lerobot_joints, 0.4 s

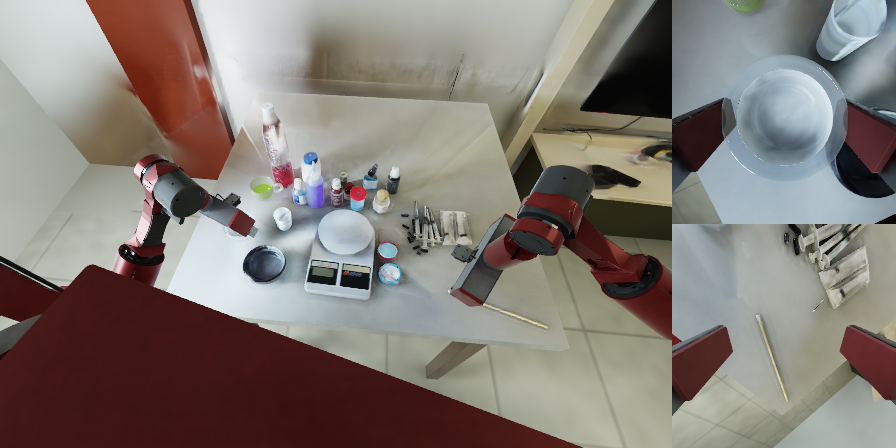R joints 166 -80 -155 -97 56 109 0, 482 -141 107, 34 0 -94, 90 -28 33, 92. L joints -92 -86 109 -135 -3 115 -11, 446 399 63, 35 -9 -93, -19 -98 3, 81. Torso joints 568. Base. Head 19 54. Camera 93 23 710, 55 19 -81, 33 -94 1
{"right_j1.pos": 165.6, "right_j2.pos": -80.5, "right_j3.pos": -155.2, "right_j4.pos": -96.8, "right_j5.pos": 56.4, "right_j6.pos": 109.1, "right_j7.pos": 0.5, "right_grip.pos": 100, "left_j1.pos": -92.4, "left_j2.pos": -86.5, "left_j3.pos": 108.8, "left_j4.pos": -135.4, "left_j5.pos": -2.7, "left_j6.pos": 115.4, "left_j7.pos": -10.6, "left_grip.pos": 88, "t1.pos": 568.2, "forward.pos": 0.0, "left.pos": 0.0, "turn_left.pos": 0.0, "pan.pos": 19.4, "tilt.pos": 54.3}

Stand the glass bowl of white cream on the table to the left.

{"right_j1.pos": 165.6, "right_j2.pos": -80.5, "right_j3.pos": -155.2, "right_j4.pos": -96.8, "right_j5.pos": 56.4, "right_j6.pos": 109.1, "right_j7.pos": 0.5, "right_grip.pos": 100, "left_j1.pos": -85.6, "left_j2.pos": -76.6, "left_j3.pos": 101.0, "left_j4.pos": -137.8, "left_j5.pos": -12.1, "left_j6.pos": 108.1, "left_j7.pos": -9.3, "left_grip.pos": 44, "t1.pos": 568.2, "forward.pos": 0.0, "left.pos": 0.0, "turn_left.pos": 0.4, "pan.pos": 19.3, "tilt.pos": 54.3}
